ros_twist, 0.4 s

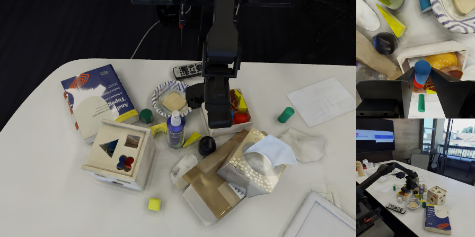R 515 9 83, 9 17 -98, -100 -2 -10, 25. Camera 848 -110 693, -45 0 -89, -1 100 0

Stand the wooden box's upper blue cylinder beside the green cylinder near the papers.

twist: {linear: {x: -0.004, y: -0.010, z: 0.058}, angular: {x: 0.00, y: 0.00, z: 0.00}}
gripper: {position: 0.000}
